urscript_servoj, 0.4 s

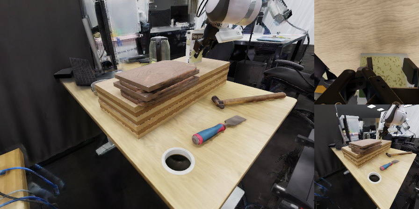R joints -6 18 -5 -124 17 171 -19, 671 -145 175, 49 -7 -87, 14 99 0, 53. Camera 164 513 357, 70 -51 -50, -61 -79 -4
servoj([-0.1096, 0.3087, -0.0819, -2.1570, 0.2936, 2.9811, -0.3308])
rq_move(103)

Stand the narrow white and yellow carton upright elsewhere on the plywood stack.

servoj([-0.1368, 0.3729, -0.0478, -2.1378, 0.3272, 3.0270, -0.3644])
rq_move(105)
